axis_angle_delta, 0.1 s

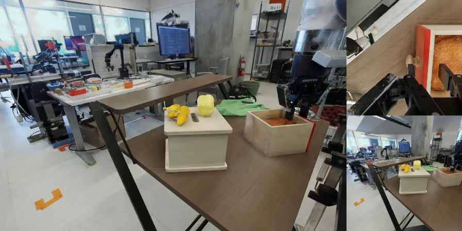R 453 6 87, 0 0 -100, 58 81 0, 41. Camera 365 560 283, 68 -62 -39, -68 -73 -3

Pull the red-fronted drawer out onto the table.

position: -0.2 0.0 -0.1; rotation: -0.23 0.97 -0.03 0.4; gripper: 4.0
